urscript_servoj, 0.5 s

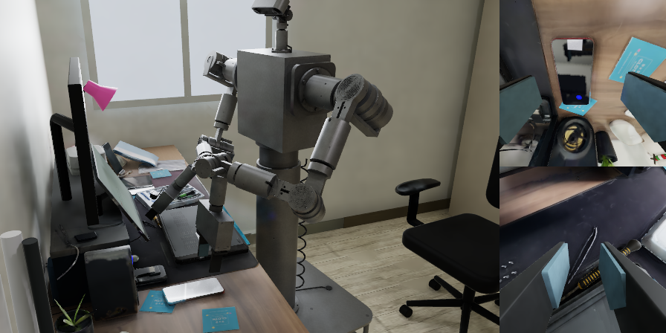R joints 117 -101 18 67 -17 -101 -71, 407 -238 48, 50 -44 -75, -66 -75 0, 30. L joints -127 -77 153 -92 150 -93 -56, 407 237 105, 16 -1 -99, 9 100 0, 81. Torso joints 55. Base. Camera 857 1204 766, -48 -80 -34, -86 52 0
servoj([2.0398, -1.7594, 0.3062, 1.1715, -0.2936, -1.7545, -1.2458]) # right
rq_move(161) # right
servoj([-2.2136, -1.3454, 2.6620, -1.5995, 2.6102, -1.6197, -0.9717]) # left
rq_move(3) # left
set_torso([0.055])
set_base([0.000, 0.000, 0.0000])

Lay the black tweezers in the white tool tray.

servoj([2.0535, -1.7459, 0.3047, 1.0985, -0.2745, -1.6756, -1.2271]) # right
rq_move(164) # right
rq_move(1) # left
set_base([0.000, 0.000, -0.0006])
